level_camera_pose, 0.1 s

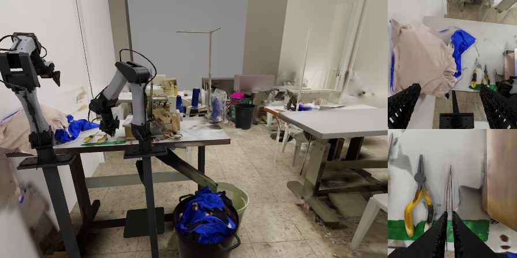R -478 428 1096, -10 89 45, 98 2 19, 12. L -772 137 1083, -10 86 50, 98 -1 21, 94. Camera 466, 0 34 94, 100 0 0
R381607524490589545598502519012 L307534521490586550598499521094

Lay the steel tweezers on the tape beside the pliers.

R381612526493585552599498516007
